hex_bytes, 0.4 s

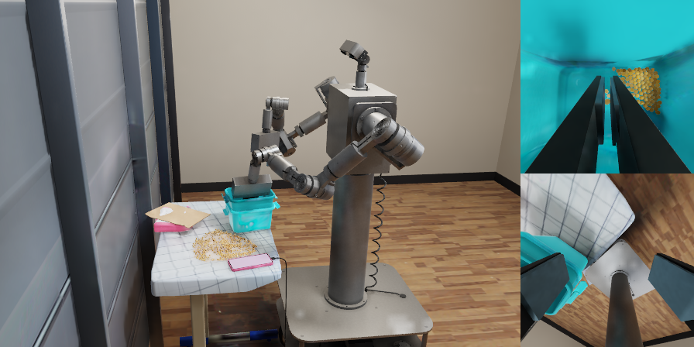R 15 681 1973, -8 99 -9, 61 12 78, 82. L -49 782 1785, -13 87 48, 97 0 26, 4. Camera 885, 0 34 94, 100 0 0

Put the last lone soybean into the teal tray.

8008008008008008000097FB7F989A800800800FFF
